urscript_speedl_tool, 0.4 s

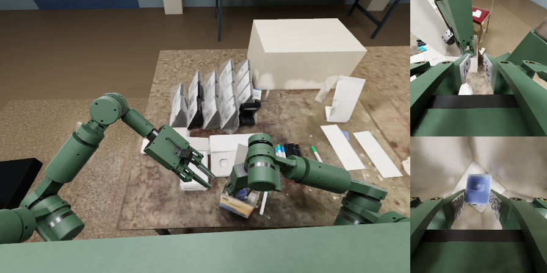R 127 722 257, 0 100 1, 97 0 23, 43. L 3 578 252, 68 67 -30, -39 -1 -92, 26. Base. Head -2 54. Camera 789, -1 81 59, 100 1 0

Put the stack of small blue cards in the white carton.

speedl(in_tool([0.001, -0.001, 0.010, 0.00, 0.00, 0.00]), a=5) # right
rq_move(142) # right
speedl(in_tool([0.000, 0.000, 0.000, 0.00, 0.00, 0.00]), a=5) # left
rq_move(176) # left
set_base([0.000, 0.000, 0.000])
set_head([0.00, 0.00])
